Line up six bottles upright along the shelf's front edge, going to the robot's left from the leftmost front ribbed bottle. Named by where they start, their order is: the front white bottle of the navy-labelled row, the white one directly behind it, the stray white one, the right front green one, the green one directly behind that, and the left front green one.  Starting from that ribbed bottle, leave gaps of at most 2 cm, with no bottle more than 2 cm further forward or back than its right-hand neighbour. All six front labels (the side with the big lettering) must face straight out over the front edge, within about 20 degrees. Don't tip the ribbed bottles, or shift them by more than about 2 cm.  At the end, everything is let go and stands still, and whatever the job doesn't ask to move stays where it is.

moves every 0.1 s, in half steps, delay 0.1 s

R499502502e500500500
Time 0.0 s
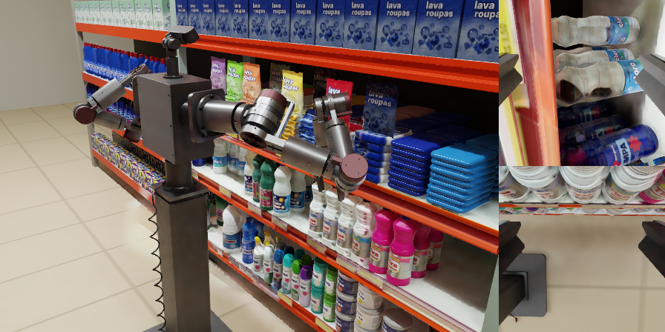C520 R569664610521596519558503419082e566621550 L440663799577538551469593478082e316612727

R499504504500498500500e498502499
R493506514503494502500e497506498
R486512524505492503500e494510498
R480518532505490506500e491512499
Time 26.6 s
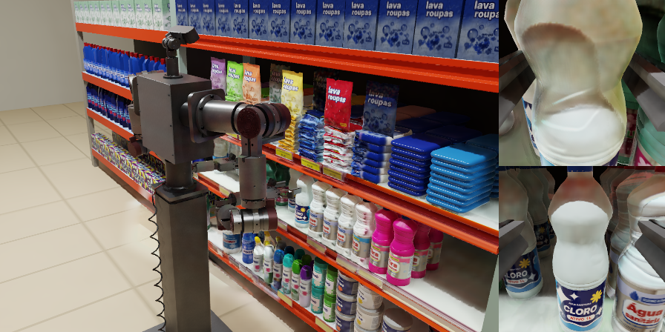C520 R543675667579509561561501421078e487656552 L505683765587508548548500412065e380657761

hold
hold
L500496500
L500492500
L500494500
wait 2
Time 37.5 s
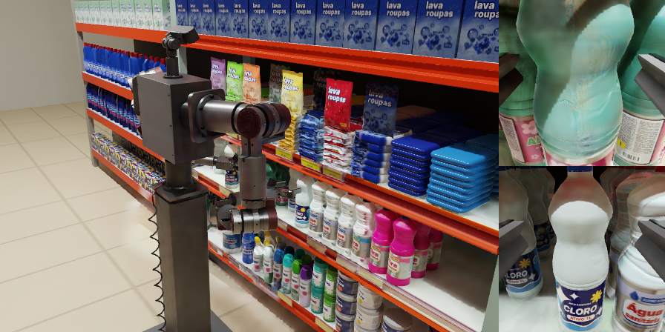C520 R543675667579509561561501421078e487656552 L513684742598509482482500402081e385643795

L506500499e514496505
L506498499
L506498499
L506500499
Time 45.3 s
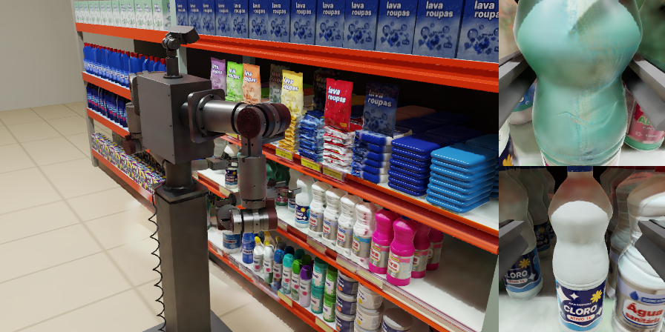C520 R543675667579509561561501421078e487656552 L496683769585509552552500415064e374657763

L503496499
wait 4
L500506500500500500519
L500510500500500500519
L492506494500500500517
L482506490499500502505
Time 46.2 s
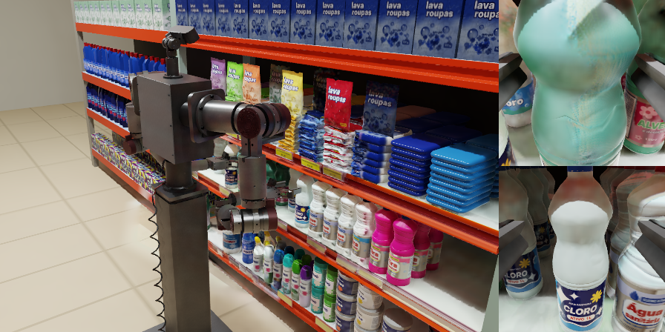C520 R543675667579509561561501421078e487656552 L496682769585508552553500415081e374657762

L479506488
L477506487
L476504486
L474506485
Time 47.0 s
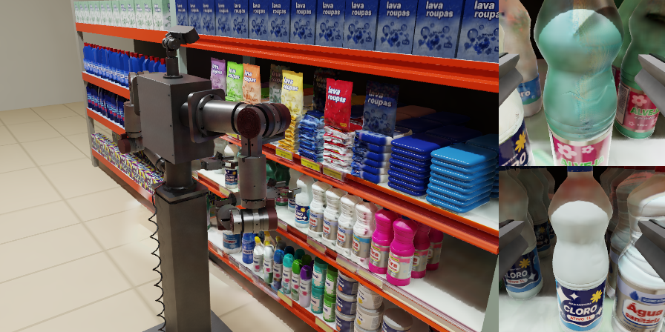C520 R543675667579509561561501421078e487656552 L487679763585508552553500415081e368656760

L458472476
L473486486
L489502495
L498506499
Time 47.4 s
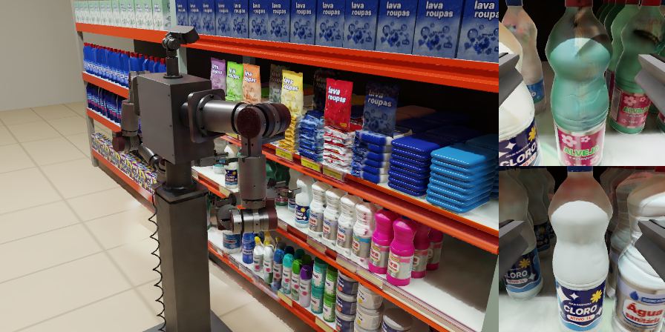C520 R543675667579509561561501421078e488656552 L482675760585509552553499415081e364655759

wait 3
R495498518501494498500e510504502
R474494565507476497500e539512510
R449490616511454498500e571518520
R431494642509440497500e599520530
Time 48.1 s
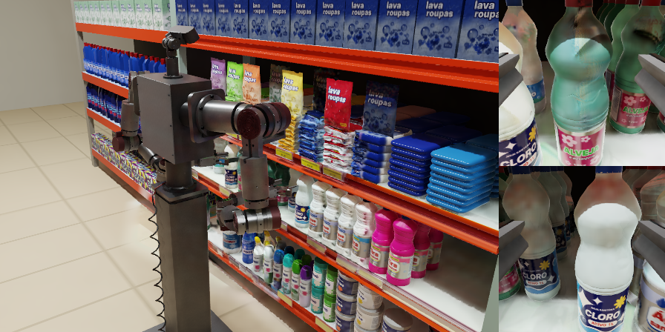C520 R536675679567506574574505433078e495658555 L482675760585509552553499415081e363655759

R418506640505434496500e615514538
R420522619499436494500e620506542
R437536588493446493500e612496539
R460538558490458493500e589490530
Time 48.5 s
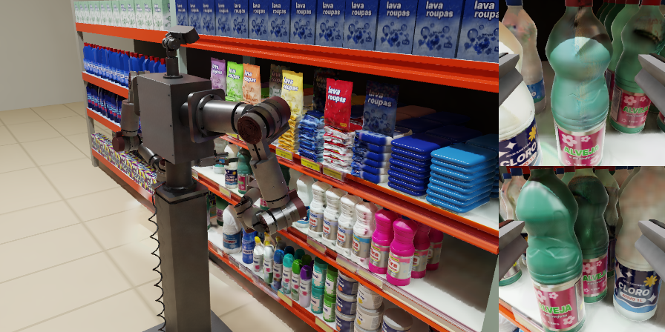C520 R519679704528505596596504472078e515660560 L482675760585509552553499415081e363655759

R481526531492474494500e555492519
R496510512495490497500e524496507
R501502503
hold
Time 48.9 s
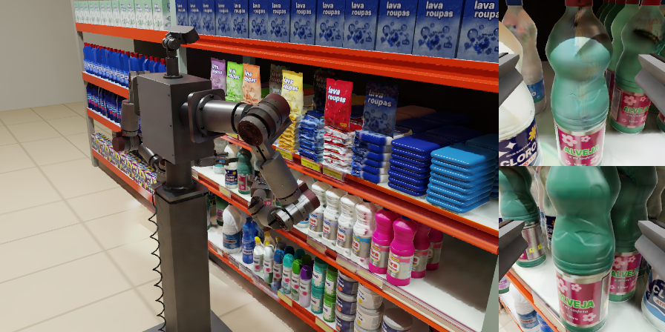C520 R517683708517509598598501483078e524658564 L482675760585509552553499415081e363655759

hold
hold
R502500511500500500505
R506502523500500500505
R507500529
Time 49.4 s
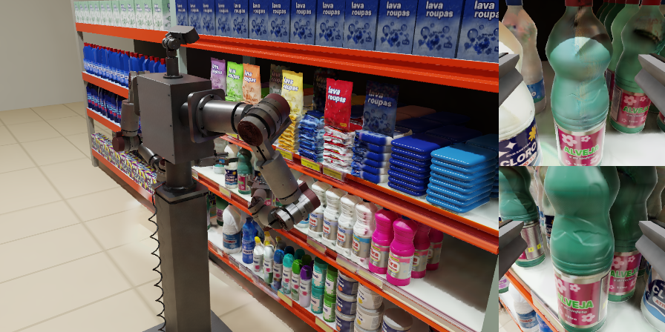C520 R518684710517509598598501483081e523659565 L482675760585509552553499415081e363655759

R503498527e475506515
R503498524e472508512
R502504518
R502500518
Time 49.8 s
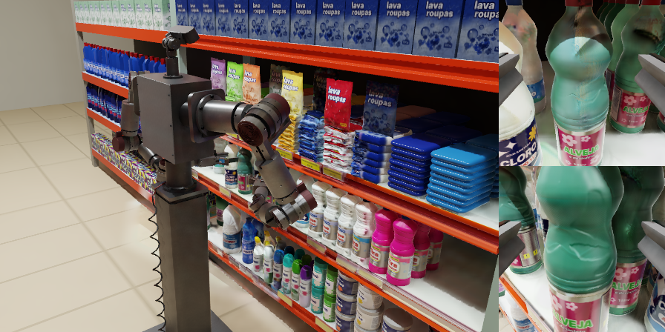C520 R518684714517509598599501483081e521660568 L482675760585509552553499415081e363655759

R502498518
R502498518
R503498517
R503500514e486504510
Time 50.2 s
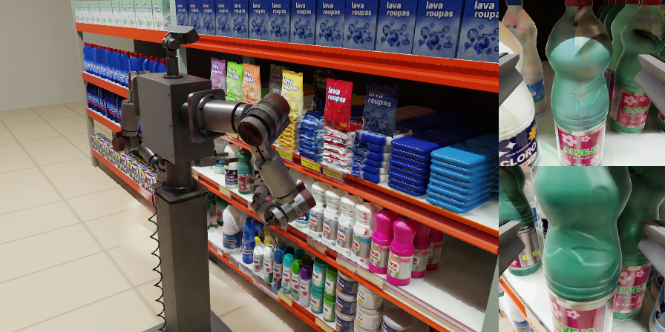C520 R519683719517508598599501483081e520660571 L482675760585509552553499415081e363655759

R502500511e483504507
R500500510
R500500510
R500500510
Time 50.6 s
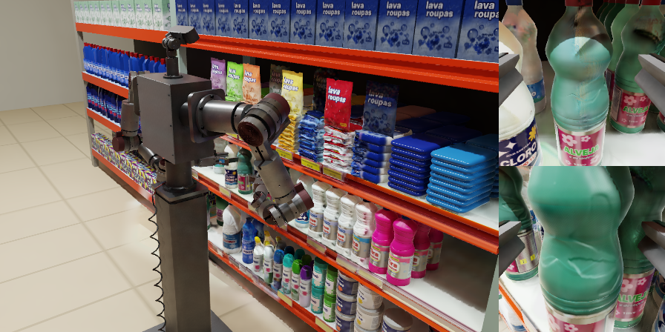C520 R519683720517509598599501483081e519660573 L482675760585509552553499415081e363655759

R500500507
R500498507
R501500506
R501500506
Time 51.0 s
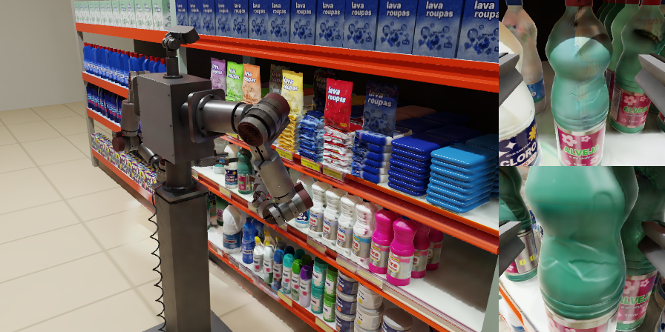C520 R520683721517509598599501483081e519660574 L482675760585509552553499415081e363655759

R501500506
R501498506
R500498507
R501500506
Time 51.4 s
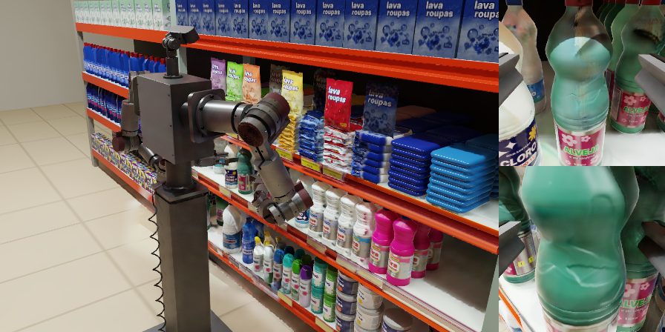C520 R520683723517509598599501483081e519660575 L482675760585509552553499415081e363655759

R501500506
R499500504e491502503
R499500504e488502504
R501498506
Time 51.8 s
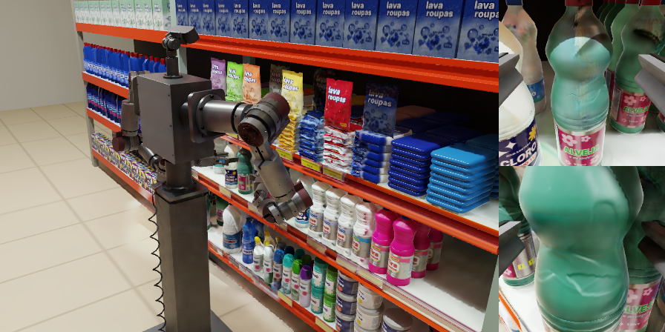C520 R520683724517508598599500483081e519660576 L482675760585509552553499415081e363655759

R499500504
R499500504
hold
hold
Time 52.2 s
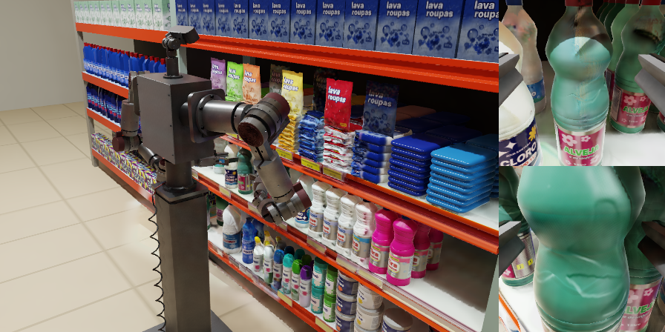C520 R520683724517509598599501483081e518660576 L482675760585509552553499415081e363655759

hold
hold
R500500500500500500460
R502500501500500500460
R500500500500500500460
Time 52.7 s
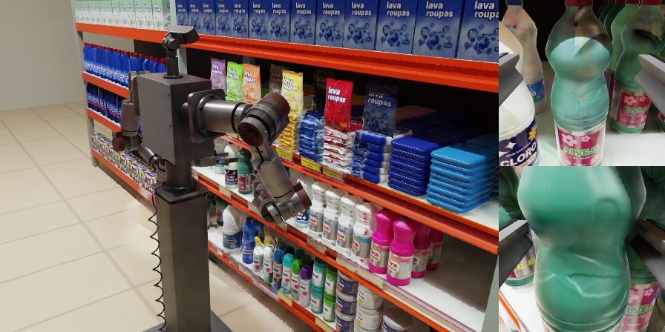C520 R520683724517509598599501483063e518660576 L482675760585509552553499415081e363655759

R500500500500500500460
R500502500500500500460
R500500500500500500460
hold
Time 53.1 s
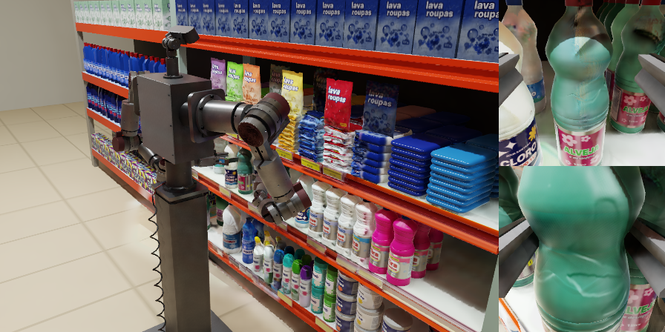C520 R520683724517508598598501483063e518660576 L482675760585509552553499415081e363655759

hold
R500494500
R500488500
R500492500
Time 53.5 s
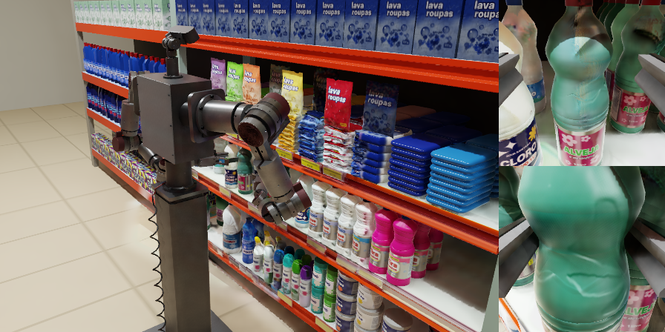C520 R520683724517510598599500483062e518660576 L482675760585509552553499415081e363655759

R500494500
hold
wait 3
R501496498
R502496497500502500490
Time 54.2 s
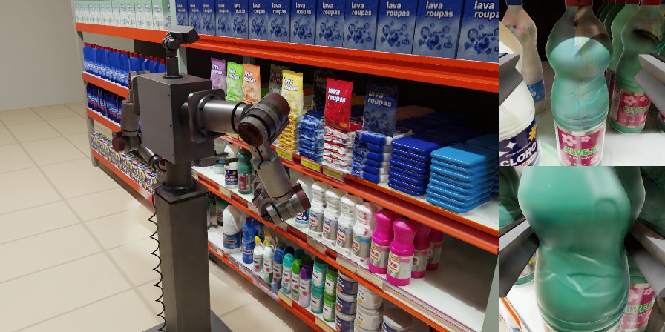C520 R520683724517510598599501483062e516661575 L482675760585509552553499415081e363655759

R506496487501506498490
R510498478500508500490
R511500474500508500490
R512502472502508501490
